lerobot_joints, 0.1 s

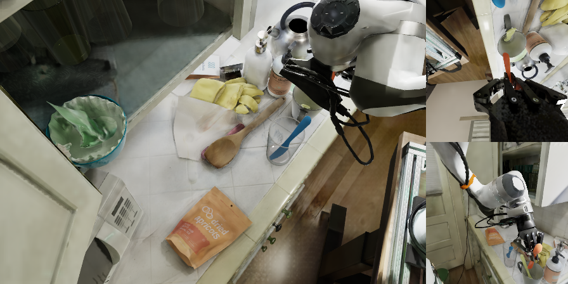R joints -24 -14 3 -150 -41 130 123, 350 -244 206, -17 -48 -86, 91 -42 5, 13. Camera 432 353 870, 17 -42 -89, -93 -36 0
{"j1.pos": -24.0, "j2.pos": -14.1, "j3.pos": 2.8, "j4.pos": -149.5, "j5.pos": -40.6, "j6.pos": 129.7, "j7.pos": 122.7, "grip.pos": 15}

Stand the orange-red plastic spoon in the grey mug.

{"j1.pos": -24.7, "j2.pos": -11.9, "j3.pos": 3.3, "j4.pos": -147.4, "j5.pos": -43.0, "j6.pos": 129.2, "j7.pos": 124.5, "grip.pos": 0}
